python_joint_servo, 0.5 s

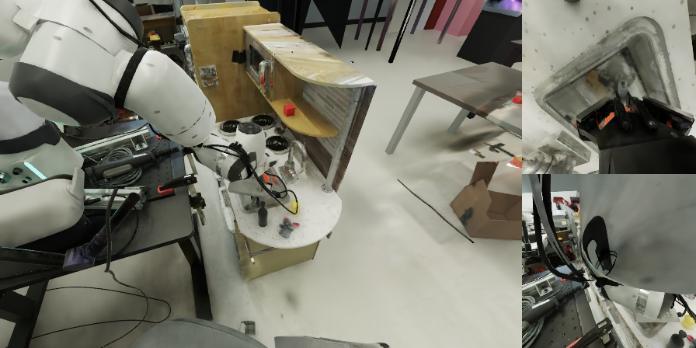R joints -39 78 27 -95 -70 157 -27, 563 -39 -46, 4 8 -100, -89 46 0, 19. Camera 431 -603 662, 19 68 -71, 96 -27 0
arm.servo_j([-0.682, 1.365, 0.474, -1.660, -1.220, 2.744, -0.476])
arm.gripper.move(0.019)

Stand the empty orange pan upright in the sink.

arm.servo_j([-0.685, 1.368, 0.478, -1.658, -1.208, 2.736, -0.483])
arm.gripper.move(0.040)
